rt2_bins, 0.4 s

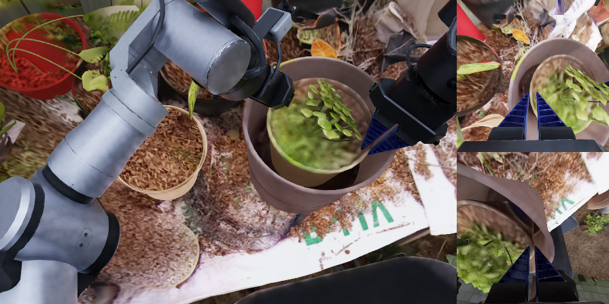R 350 -260 237, -3 33 -94, -75 -63 -19, 12. L 481 -137 239, 20 -54 -82, -75 -62 23, 18. Camera 142 31 807, 40 -9 -91, -23 -97 0

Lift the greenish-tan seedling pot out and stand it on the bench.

0 128 128 125 129 127 128 255 125 127 125 128 128 128 214
